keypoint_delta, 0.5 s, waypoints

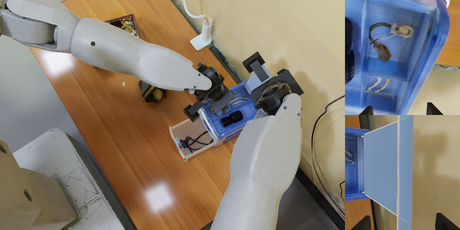R 247 739 296, 23 83 51, 78 -47 41, 49. L 130 884 324, 31 94 16, -63 8 77, 39. Camera 1089, -2 96 29, 100 2 0

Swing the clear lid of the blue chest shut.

R492511526495502497502499501 L460499548469504497491504520
